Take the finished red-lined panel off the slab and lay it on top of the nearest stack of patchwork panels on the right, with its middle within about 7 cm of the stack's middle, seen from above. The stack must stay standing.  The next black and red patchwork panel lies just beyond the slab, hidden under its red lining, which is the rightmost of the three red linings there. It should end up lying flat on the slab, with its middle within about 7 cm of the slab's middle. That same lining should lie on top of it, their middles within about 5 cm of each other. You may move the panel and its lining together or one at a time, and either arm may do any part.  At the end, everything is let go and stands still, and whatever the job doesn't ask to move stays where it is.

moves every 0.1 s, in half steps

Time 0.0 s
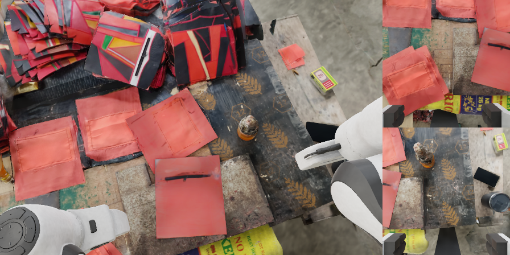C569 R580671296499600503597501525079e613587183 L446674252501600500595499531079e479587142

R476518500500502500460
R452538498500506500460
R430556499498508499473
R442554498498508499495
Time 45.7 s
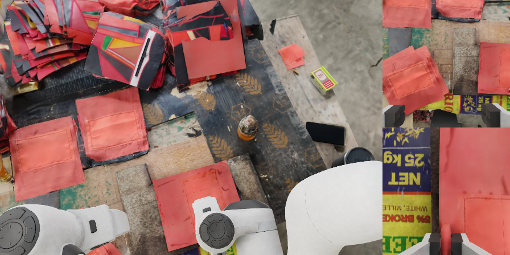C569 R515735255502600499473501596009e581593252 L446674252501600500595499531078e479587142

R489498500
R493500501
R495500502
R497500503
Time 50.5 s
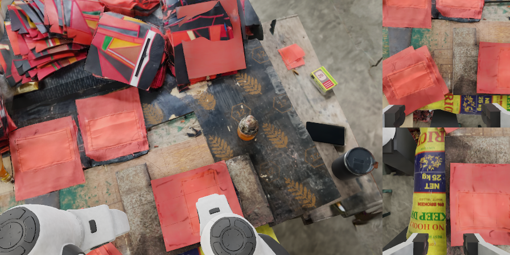C569 R516695251500600500473500596034e596587183 L446674252501600500595499531078e479587142

hold
hold
hold
hold
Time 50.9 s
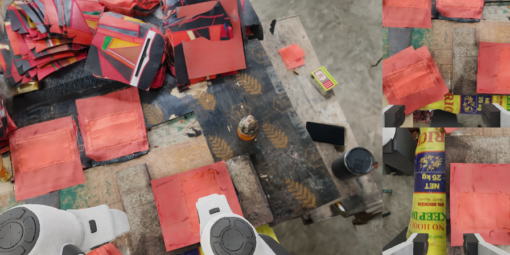C569 R516695251500600500473500596034e596587183 L446674252501600500595499531078e479587142

hold
hold
hold
hold
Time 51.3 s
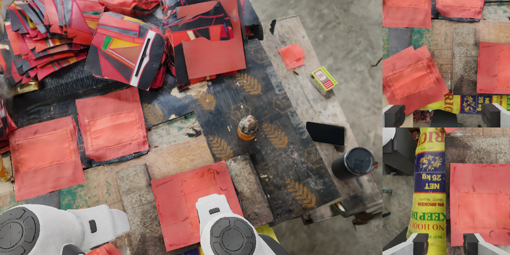C569 R516695251500600500473500596034e596587183 L446674252501600500595499531078e479587142

done
